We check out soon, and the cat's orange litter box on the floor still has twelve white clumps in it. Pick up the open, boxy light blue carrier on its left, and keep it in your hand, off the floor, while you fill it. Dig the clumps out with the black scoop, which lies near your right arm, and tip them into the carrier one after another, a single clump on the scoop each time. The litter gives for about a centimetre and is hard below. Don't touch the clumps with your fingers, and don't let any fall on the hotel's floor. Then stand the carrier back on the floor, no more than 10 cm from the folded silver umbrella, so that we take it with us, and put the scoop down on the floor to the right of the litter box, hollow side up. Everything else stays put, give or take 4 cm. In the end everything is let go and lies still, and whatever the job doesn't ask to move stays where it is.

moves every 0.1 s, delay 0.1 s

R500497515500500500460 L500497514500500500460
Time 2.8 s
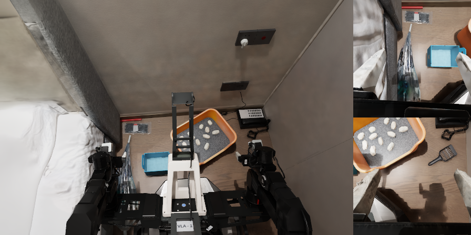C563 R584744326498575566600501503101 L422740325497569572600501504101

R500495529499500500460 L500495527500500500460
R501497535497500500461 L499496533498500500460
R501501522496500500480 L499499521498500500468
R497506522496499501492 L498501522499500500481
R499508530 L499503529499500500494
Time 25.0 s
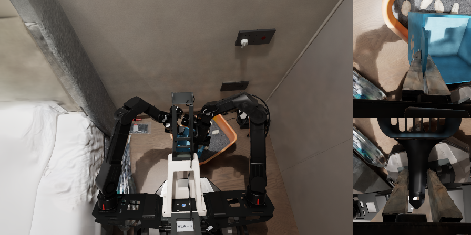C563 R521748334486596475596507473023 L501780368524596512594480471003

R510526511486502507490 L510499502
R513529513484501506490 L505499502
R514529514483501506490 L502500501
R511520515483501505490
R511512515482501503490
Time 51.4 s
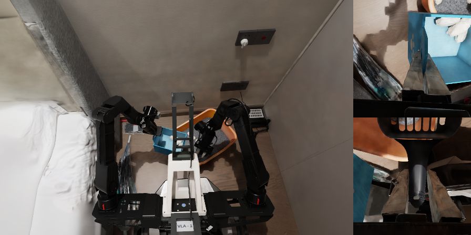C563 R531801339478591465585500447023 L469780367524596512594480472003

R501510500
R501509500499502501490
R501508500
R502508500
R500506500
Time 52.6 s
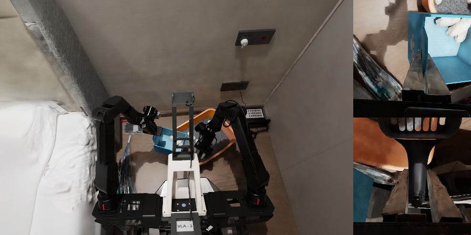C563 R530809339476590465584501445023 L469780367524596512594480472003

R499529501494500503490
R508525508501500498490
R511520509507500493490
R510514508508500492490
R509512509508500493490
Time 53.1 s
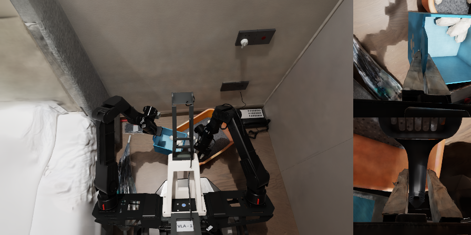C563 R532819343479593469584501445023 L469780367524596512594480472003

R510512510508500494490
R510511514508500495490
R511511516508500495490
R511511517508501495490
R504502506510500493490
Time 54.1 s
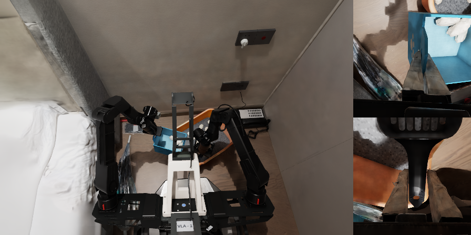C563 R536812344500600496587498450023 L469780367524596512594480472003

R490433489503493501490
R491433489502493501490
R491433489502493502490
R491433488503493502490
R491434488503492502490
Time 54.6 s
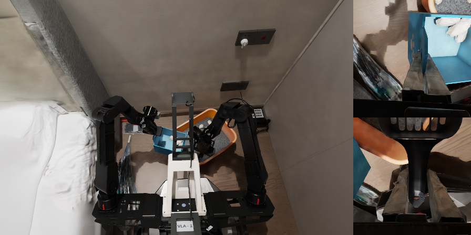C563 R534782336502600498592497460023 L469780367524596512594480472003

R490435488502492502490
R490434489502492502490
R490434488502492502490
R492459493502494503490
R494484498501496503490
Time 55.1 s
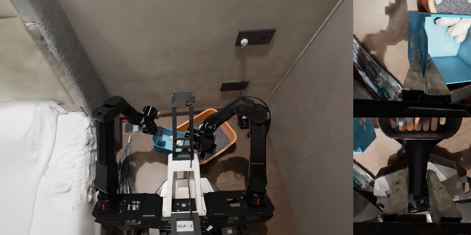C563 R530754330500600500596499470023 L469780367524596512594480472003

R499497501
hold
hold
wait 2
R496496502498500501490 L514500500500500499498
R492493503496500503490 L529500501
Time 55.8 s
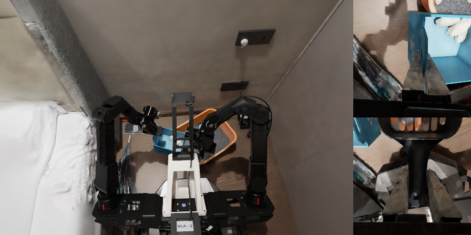C563 R530753331500600499596500471023 L470780367523596512594481472003

R489491504494501504490 L539500500
R490491505494501504490 L540499501
R489492506494500504490 L539499502
R490492506494500503490 L539499502
R490492506494501503490 L538499502
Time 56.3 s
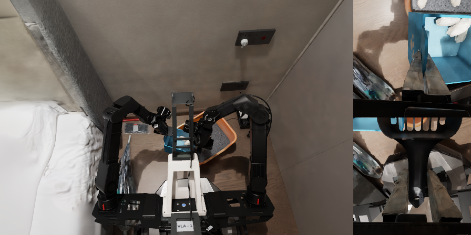C563 R525748333493599489596503471023 L488780367524596512594480472003

R490493505494500504490 L537499502
R493498506493500505490 L532498502
R496503506491500505490 L526498502
R501513507488501506490 L518499502
R505521508486501507490 L514499502
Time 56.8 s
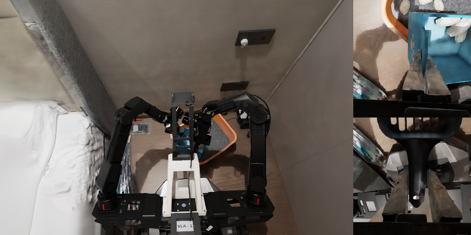C563 R521748334485595472596508474023 L502780367524596512594480471003

R509527511484501506490 L507499502
R512528512483501506490 L504498502
R511522514482501505490 L501498502
R511515515482501504490 L501499501
R508509517482500504490
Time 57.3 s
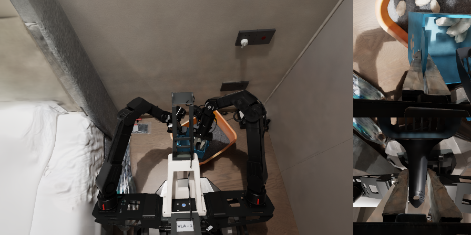C563 R525757339474579445595513473023 L503780368524596512594480471003

R507506517481500504490
R505504513485500503490
R504503510490500501490 L501499501
R500490501499501498490 L501498501
R495479496508502495490
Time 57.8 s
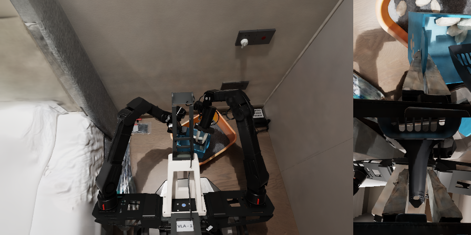C563 R527758344472566430595510471023 L503780368524596512594480471003

R492465492514501495490
R490459492517500496490
R491461492516500497490 L497499501
R491466492515500497490 L493500501
R495476492513500497490 L485500500
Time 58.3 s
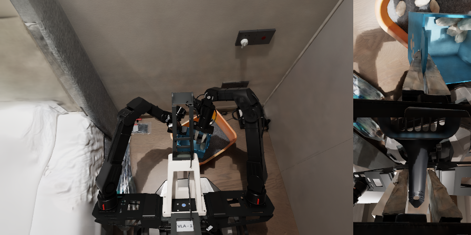C563 R524743341481585451596504471023 L503780368525596512594479471003

R498483491510499498490 L479501500
R503493492506499497490 L471501500
R505500493504500498490 L466502499
R507505494504500497490 L462502499
R508505494504500497490 L460501499
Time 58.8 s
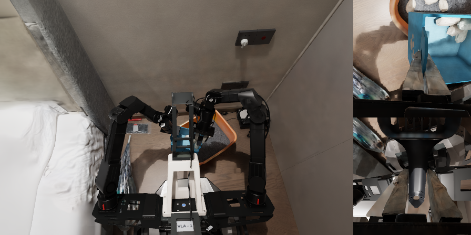C563 R526740338487592462596502472023 L490780368525596512593479471003

R508507494504500498490 L460501499
R508509495504500498490 L460501499
R510514495503497498490 L469502499
R510518495502495499490 L476502499
R512526496502493499490 L487502498
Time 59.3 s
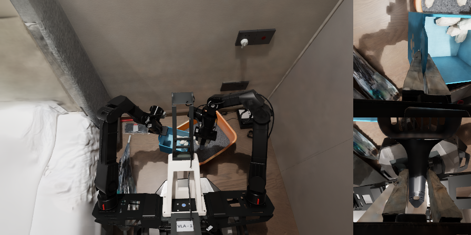C563 R530746335491594467597501477023 L475780367525596512593479471003

R513531498502492499490 L494501499
R515534498501491499490 L498501499
R515536498501491499490 L498501499
R515537498501491498490 L498501499
R516537498500490498490 L498501499
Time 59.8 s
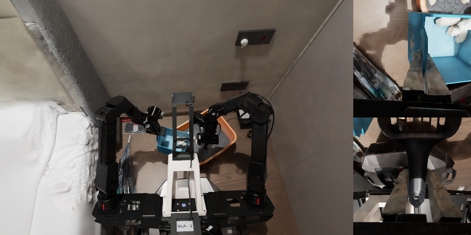C563 R536761335496595470600503495023 L474780367525596512594479472003

R516537498500490498490
R516537499501491498490
R516537498501490498490
R516537499501490499490
R516537499500490499490
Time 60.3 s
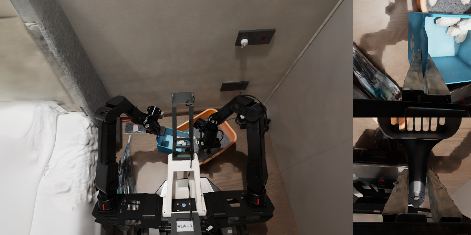C563 R542779336502596473599503516023 L474780367525596512594480472003

R516537500500490498490
R516537500500490498490
R516537500500490498490
R517537500500490498490
R516538500501490499490
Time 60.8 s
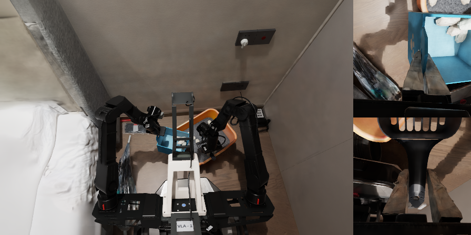C563 R548796338507597477593502536023 L474780367525596512594480472003

R511524499500495499490
R510521498499496498490
R509522501500494499490
R509523502501494499490
R507515499
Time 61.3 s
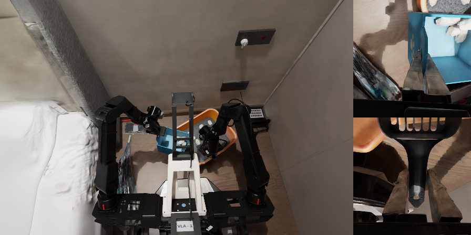C563 R553807339511597479588500547023 L474780367525596512594480472003

R505512500500498500490
R505512501500497500490
R505511502500498500490
R504510501500498500490
R503509501
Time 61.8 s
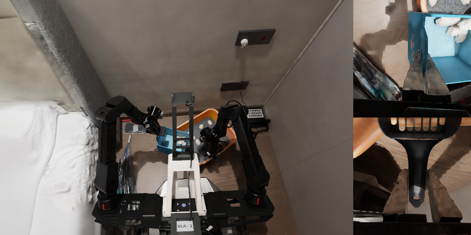C563 R555812339512597480586500551023 L474780367525596512594480472003

R503509501500498500490
R503508501
R503508501501498500490
R502506501
R501503500
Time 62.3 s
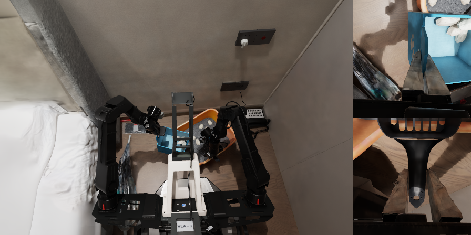C563 R556815340512597482584500554023 L474780367525596512594480472003

hold
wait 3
R500509501
R498517503
R498522503
R498523503
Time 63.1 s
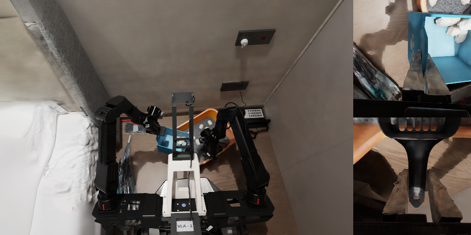C563 R555820341513597482584499554023 L474780367525596512594480472003

R493516510
R488508517
R485504522
R484503522
R483504523503501502490
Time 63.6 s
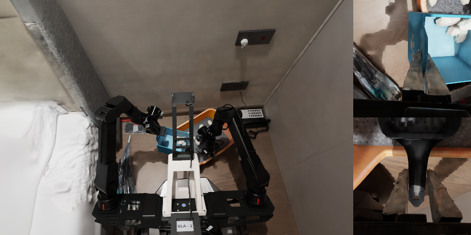C563 R551824350513597481584499555023 L474780367525596512594480472003

R485504523504501502490
R493499507507501505490
R499494496512502508490
R499478483509506506490
R495465481507510504490
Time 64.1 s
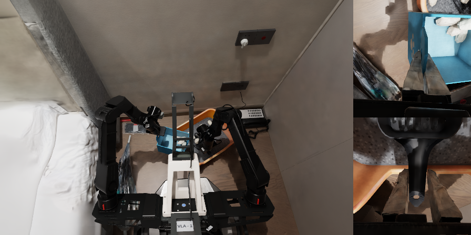C563 R548823350506600492586499550023 L474780367525596512594480472003

R486452484505513503490
R483445483503516502490
R481442484503516502490
R480441484503515502490
R479442485502515502490
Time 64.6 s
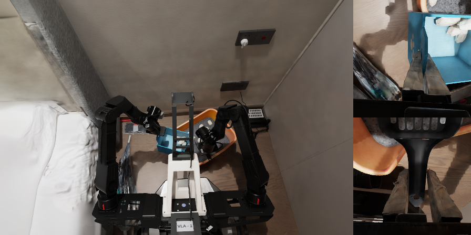C563 R542800341504600497597497522023 L474780367525596512594480472003

R479442486502515503490
R478442488503515503490
R478442489503516503490
R477442490502515503490
R478443491502515503490
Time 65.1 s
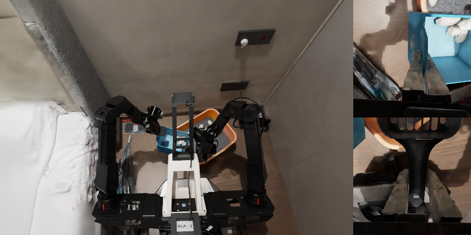C563 R535773333504600498599496490023 L474780367525596512594480472003

R479443493502514503490
R479444493502514503490
R485464496502507503490
R492486498501499503490
R499498499
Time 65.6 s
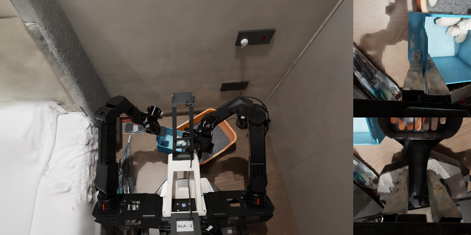C563 R527754331500600501595500470023 L474780367525596512594480472003

hold
hold
hold
R497495502497500502490 L514500500
R493491503494500504490 L529500501
R490489506493501505490 L539500500
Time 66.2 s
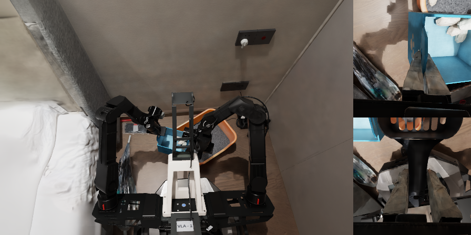C563 R527752330498600496596500472023 L478780367524596512594480472003

R491489507493501504490 L540500500
R491489508493500504490 L538500500
R491490508493500505490 L538500500
R493493507492501505490 L535500500
R495495507491501505490 L532500501
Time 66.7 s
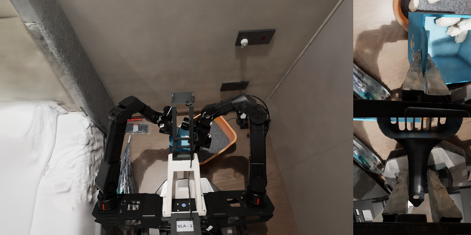C563 R522748333491598483596504472023 L495780367524596512594480471003

R498501507490501506490 L525500501
R501508506488500506490 L519499501
R506517507486501507490 L512499500
R508523508484501507490 L508499500
R511522510484501506490 L504500500
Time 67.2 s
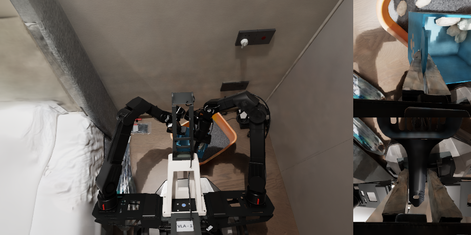C563 R522752335479589459596511474023 L503780368525596512594480471003

R510520511483501505490 L502500500
R509513513482501505490
R508507515482500504490
R507505516482500503490
R505505516482500504490
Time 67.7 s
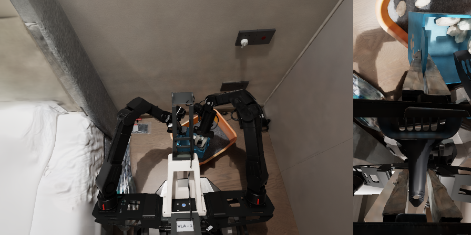C563 R526755340471570434595513472023 L503780368524596512594480471003

R503501510490500501490
R500497504498501497490
R496480496507501495490
R492469495514501494490
R490461494517500496490 L499500501
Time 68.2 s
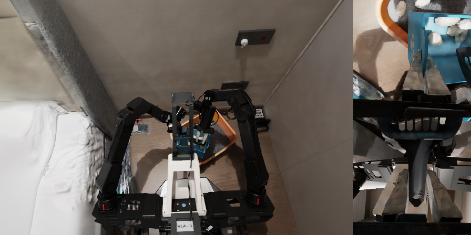C563 R526751342476572435596505471023 L503780368524596512594480471003

R490461494518500496490 L498500501
R491468493516500497490 L492500500
R492475493513499498490 L486500500
R496486494509500498490 L477499501
R498493494506499498490 L472500500
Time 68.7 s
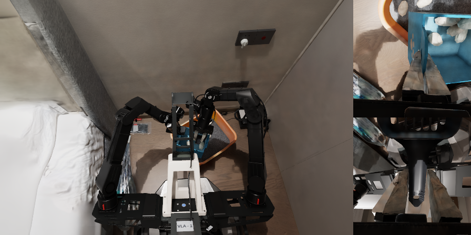C563 R523739339483588456596504472023 L499780368525596512594479471003

R501499494504500498490 L467500500
R501502494503500498490 L463500499
R502504495502500498490 L461500499
R502505496502500498490 L461500499
R502505496503500498490 L461501499
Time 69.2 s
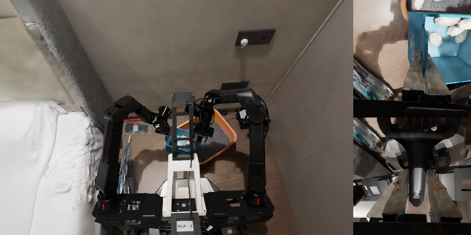C563 R525741337487591461596502472023 L483780367525596512593479471003

R502504495503500498490 L460501498
R502507496503499498490 L462501498
R503511497503498499490 L465501499
R504518497502496499490 L475501498
R506524498501495499490 L483501498
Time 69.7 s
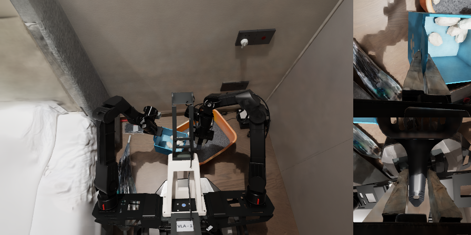C563 R526745336490593466597501476023 L468780367524596512594480472003

R508530500501494499490 L491500498
R509534501501493499490 L494500499
R509537501501492498490 L495500499
R509537502501492498490 L495501498
R509537502501492498490 L495501498
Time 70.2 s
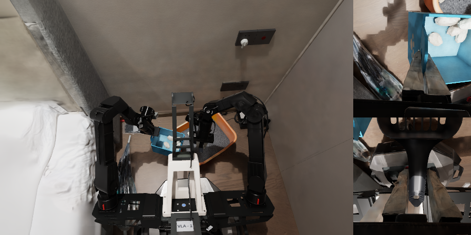C563 R529760337495595468599502490023 L465780367525596512594480472003

R509537502501492498490 L495501498
R510538501501492499490 L495500498
R510538501501492499490 L495500498
R510537502500493498490 L496501498
R510537503500492498490 L496501498
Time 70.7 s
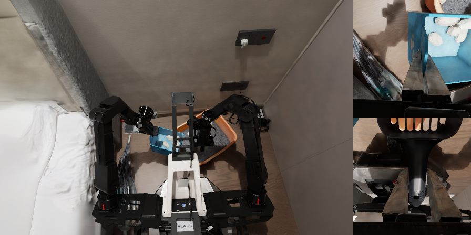C563 R533778339500596471600502506023 L464780367525596513594480472003

R510538503501492498490 L495500498
R510538502501492498490 L495500498
R510538502500492499490 L495501498
R510538502500492499490 L495501498
R510535502501493498490 L495501498
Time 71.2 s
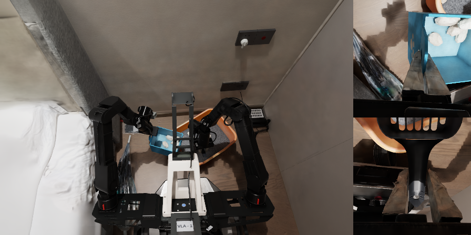C563 R536795342504596474597502522023 L463780367525596513594480472003

R508530502500494498490 L496500499
R506524501500495499490 L496500498
R503515501 L497500498
R503512501500498500490 L497501498
R503512502 L497501497
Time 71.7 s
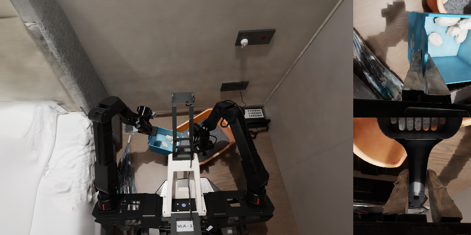C563 R539805342508596475595500531023 L462780367525596513594480472003

R503512503501498500490 L496501497
R503511501 L497501498
R502509501500499500490
R502509501500498500490
R501509502
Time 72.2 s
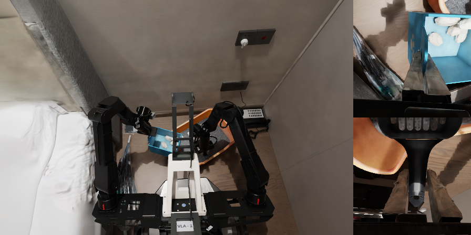C563 R540809343509597476594500534023 L462780367525596512594480472003

R501509502500499500490 L499500500
R501506501
R500503501
hold
hold
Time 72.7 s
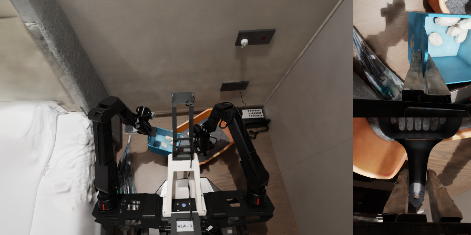C563 R540811344509597476594500535023 L461780367525596512594480472003

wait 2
R495512503
R489523506
R490532506
R494535504
R496524508
R496511513
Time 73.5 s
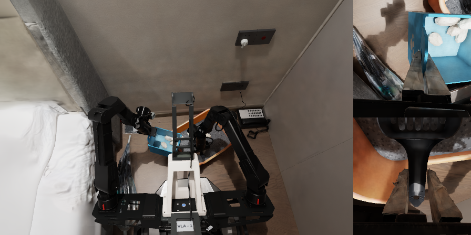C563 R536824348509597477594500535023 L461780367525596512594480472003

R494504518
R494504521502500500490
R494504520503500501490
R493504518
R496503510
